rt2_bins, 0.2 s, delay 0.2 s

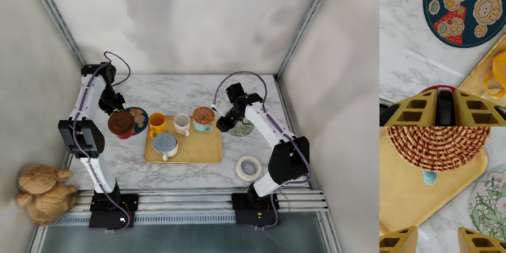R 309 -175 145, 21 25 -94, 75 -66 -1, 36. L 346 302 185, -1 0 -100, 46 -89 -1, 14. Camera -189 -13 951, 52 -1 -85, -1 -100 0

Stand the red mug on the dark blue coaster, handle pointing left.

0 128 128 128 128 128 128 157 138 137 119 127 130 160 255
